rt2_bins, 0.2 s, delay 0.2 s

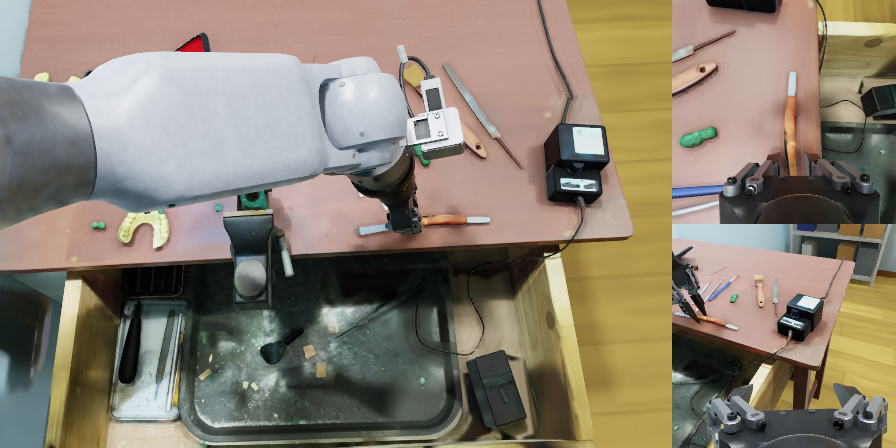R 295 -450 106, 74 31 -60, 39 -92 0, 90. L 454 -151 12, 2 -32 -95, -100 -3 -1, 26. Camera 169 -25 719, 38 -2 -93, -6 -100 0

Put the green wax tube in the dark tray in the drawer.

0 128 128 128 128 128 128 0 128 136 156 129 127 133 180
